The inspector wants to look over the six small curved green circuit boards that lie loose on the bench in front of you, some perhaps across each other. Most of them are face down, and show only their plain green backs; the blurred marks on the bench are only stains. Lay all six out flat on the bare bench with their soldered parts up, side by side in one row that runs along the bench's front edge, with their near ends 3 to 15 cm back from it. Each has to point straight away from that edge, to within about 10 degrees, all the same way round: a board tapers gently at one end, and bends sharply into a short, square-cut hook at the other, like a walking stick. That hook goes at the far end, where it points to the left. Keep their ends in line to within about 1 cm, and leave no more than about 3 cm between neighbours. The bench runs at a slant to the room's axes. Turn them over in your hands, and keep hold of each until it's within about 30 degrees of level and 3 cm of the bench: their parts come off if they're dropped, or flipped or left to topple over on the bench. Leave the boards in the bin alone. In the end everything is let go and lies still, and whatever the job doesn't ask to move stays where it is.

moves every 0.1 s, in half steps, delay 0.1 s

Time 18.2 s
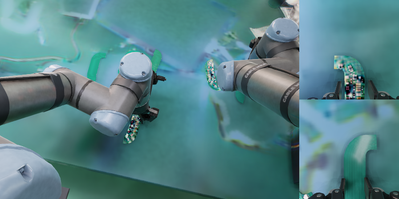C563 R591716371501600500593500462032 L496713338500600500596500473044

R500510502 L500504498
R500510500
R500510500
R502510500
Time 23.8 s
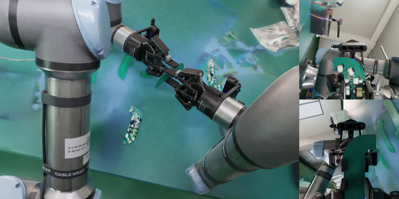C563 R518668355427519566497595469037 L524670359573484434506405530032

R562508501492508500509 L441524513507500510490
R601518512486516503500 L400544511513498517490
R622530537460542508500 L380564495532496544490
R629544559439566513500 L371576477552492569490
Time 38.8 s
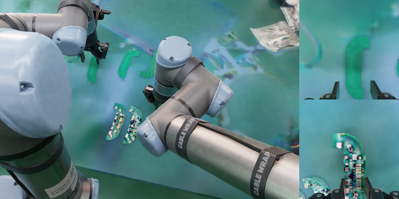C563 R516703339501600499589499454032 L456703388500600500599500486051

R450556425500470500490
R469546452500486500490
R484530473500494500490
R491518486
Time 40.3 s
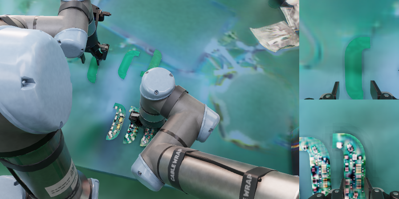C563 R508713328500600500596500471032 L456706388500600500599500486048

R500516502 L498556498500500500494
R500512502 L498550498
R500506500 L500540498
R502504500 L500532498
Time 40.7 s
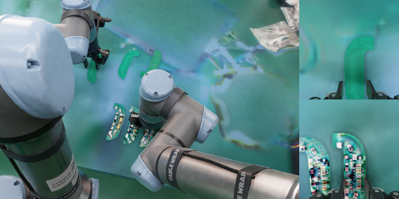C563 R508715328500600500596500471032 L456712388500600500599500486039

L500524498
L500516498
L500510498
L500506498
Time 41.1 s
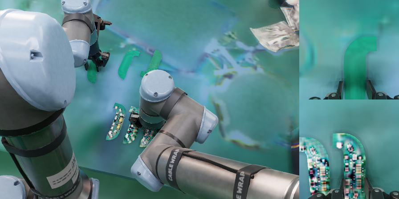C563 R508715328500600500596500471032 L456715388500600500599500486039

L500504498
hold
hold
hold
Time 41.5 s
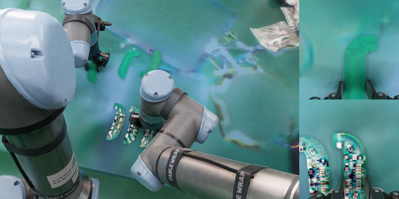C563 R508715328500600500596500471032 L456716388500600500599500486039

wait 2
R498498500500498500514 L500500500500500500478
R498498500500498500512 L500500502500500500478
R498498500500498500512 L500500500500500500478
R498498500500500500512
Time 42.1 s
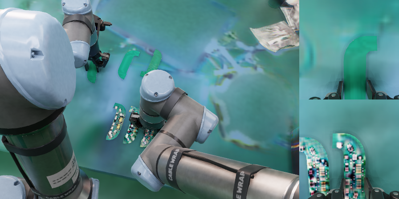C563 R508715328500600500596499471036 L456716388500600500599500486036

L500502498498500500485
L500502498498500500485
L500502498498500500485
R500488502 L502490498
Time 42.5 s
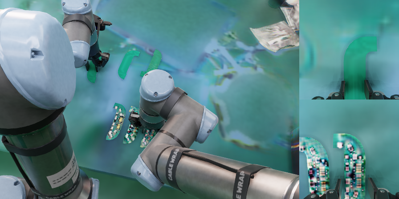C563 R508715328501600500596499472044 L456716388500600500599500486032

R502476502 L504480498
R517432509507504512500 L527442484498500496490
R533392516513506521500 L551404475498502492490
R550368527529516552500 L588378459484510463490
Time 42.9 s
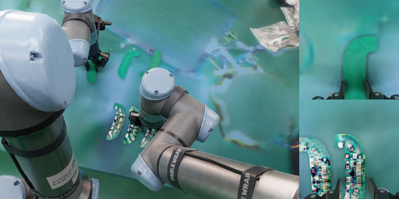C563 R508712328499600500596501471044 L456714387500600499599500486032

R564358535544524580500 L617366443472516435490
R566368540556530599505 L631374435459524406490
R566378540562532611505 L633380433450528385490
R564390539562532609507 L631390435443530373490
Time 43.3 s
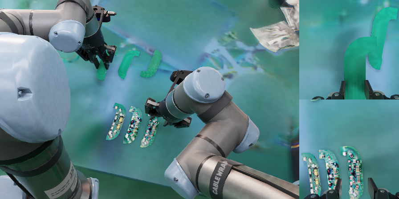C563 R514696333472594517588533465044 L469700381522597487595476481032

R564398535562532605506 L625396439441530365490
R564402535560530603500 L621404443440530363490
R568406536560530601500 L617408447440528363490
R579394548560530605500 L619410447441528365490
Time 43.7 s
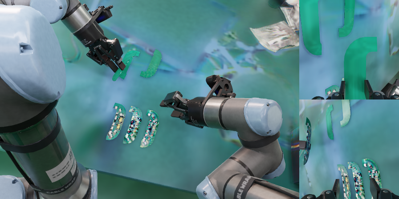C563 R519685338442571541564570468051 L484689371563565458565426482032

R589382557562532609500 L621410447441526367490
R584382571553528593500 L633410441445524381490
R579386584544522578500 L645408434450520395490
R562410573535516558500 L639420438464514424490
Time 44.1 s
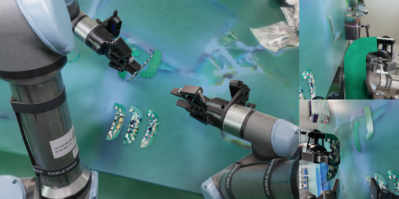C563 R525675344429541557534591477051 L499678363578511439514401500032

R543440556524510537500 L629430443475508451490
R524468533515506519500 L598450457486504473490
R513486517507502510500 L570466468493502486490
R507494510 L543480480498500494490
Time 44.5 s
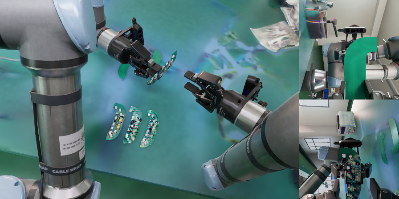C563 R530666352427520565515598487051 L514670357575484436489401512032

R504498504 L525488489
L514494495
L508496498
L504496498
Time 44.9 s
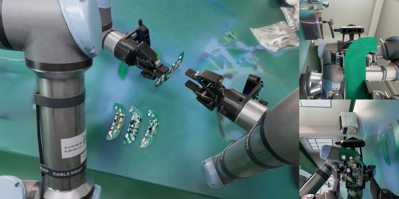C563 R531666353426518565513598488051 L518668355574482436487402513032

L502496498
L502496498
hold
hold
hold
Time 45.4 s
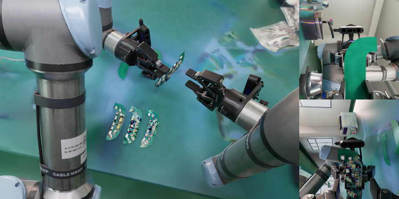C563 R531666353426518565513598488051 L519668355574482436487402513032

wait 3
R494502504
R490502509
R477506521
R466510532
R456512538
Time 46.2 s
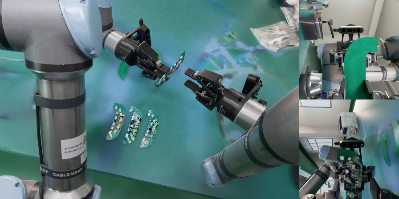C563 R530666353426518565513598488051 L519667355574482436487402512032

R452514543
R456512538500498500494
R462510534500498500494
R471508526500498500492
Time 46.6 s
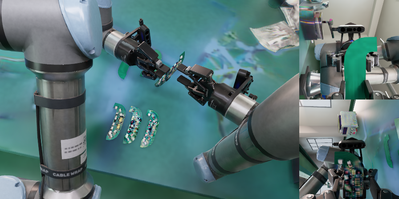C563 R525668358426518565513598488051 L519667355574482436487402512032

R481504517
R489504511500500500491
R494502506500500500491
R496502504500500500475
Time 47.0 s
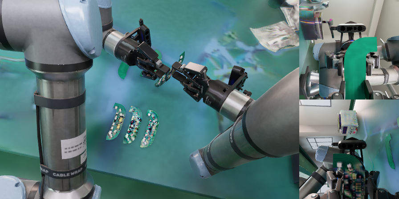C563 R522668360426518565513598488043 L519668354574482436487402513032

R498500504500500500475
R498500502500500500482
R500500502500500500483
R500500500500500500485
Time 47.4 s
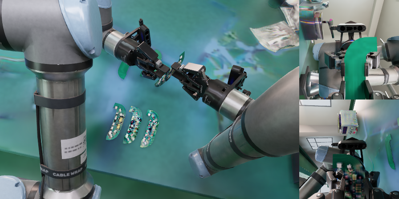C563 R522668361426518565513598488032 L518668355574482436487402513032

R500500500500500500485
R500500500500500500485 L500500500500500500519
L500500500500500500519
R510498491 L492502508500500500519
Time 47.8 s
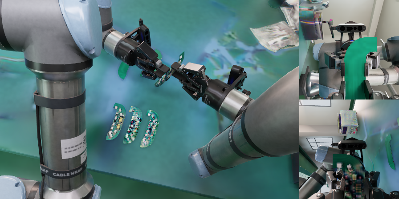C563 R522668361426518565513598488033 L518668355575482436487402513032

R517498485 L485504515500500500519
R531518448495496490490 L454518547507498512514
R545536415489494479490 L426532576513496523500
R539558404478488457490 L411546593531492552500
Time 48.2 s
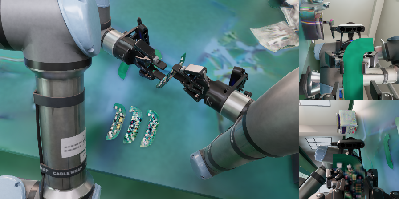C563 R524669359426519564515598487033 L516669357575483436488401512051

R529574400467482438490 L405552601546486580500
R515582411458478424490 L411556599560482601500
R506584422453474414490 L417556597568478616500
R502586430449472409490 L423556594573474624500
